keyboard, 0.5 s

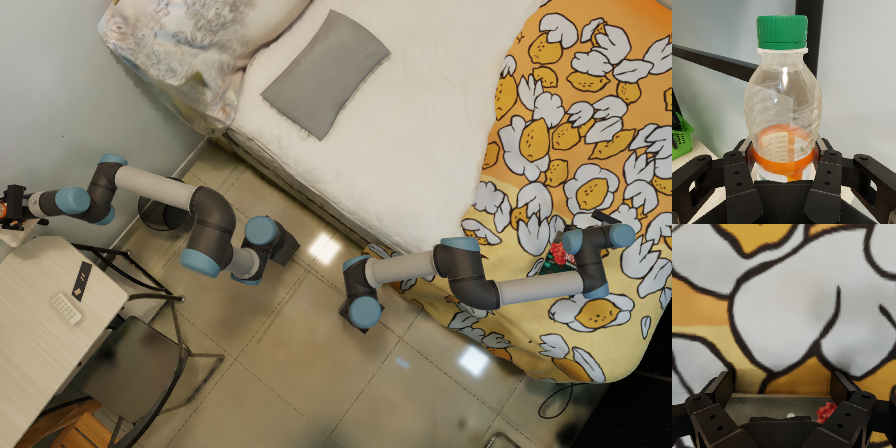R 911 1631 213, 6 99 12, 89 0 -46, 84. L -1010 1284 244, -96 27 -6, -7 0 100, 47. Camera 1558, 0 99 16, 100 0 0

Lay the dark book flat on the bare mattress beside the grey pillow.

R> a28 f1 s53 q2 L> z38
